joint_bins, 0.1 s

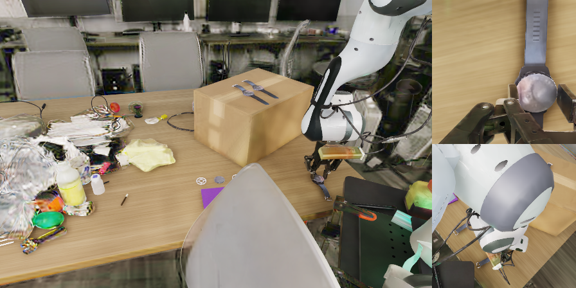R joints -45 46 -3 -130 19 175 -3, 279 -363 24, -2 3 -100, 88 48 0, 41. Camera 309 544 700, 35 -76 -55, -90 -43 3

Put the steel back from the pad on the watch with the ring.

128 128 128 128 128 128 128 3
